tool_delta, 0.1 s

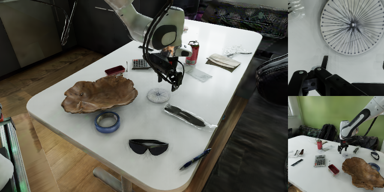R 104 535 768, -1 100 1, -61 -2 79, 88. Camera 563, 0 61 79, 100 0 0

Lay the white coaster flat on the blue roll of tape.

R493498508501500497500
